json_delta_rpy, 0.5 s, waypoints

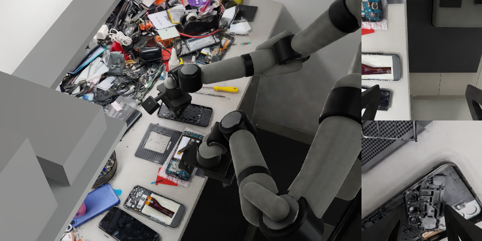R 511 -85 16, 0 0 -100, 86 -51 1, 44. L 299 185 162, -2 -1 -100, -100 -2 2, 89. Camera 124 777 1217, 23 -55 -80, -92 -39 0

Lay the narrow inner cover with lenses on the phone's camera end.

{"right": {"position": {"x": 0.4, "y": 0.3, "z": -3.3}, "rotation": {"roll": 0.1, "pitch": -0.1, "yaw": -0.3}, "grip": 0.28}}
